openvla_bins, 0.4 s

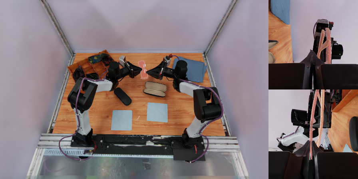R 87 -107 899, -92 -31 22, 8 41 91, 5. L 52 -132 950, 86 -42 27, 0 -53 -85, 0. Camera 952, -2 -51 -86

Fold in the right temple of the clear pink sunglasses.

128 129 129 125 128 128 0 106 147 141 129 128 128 0
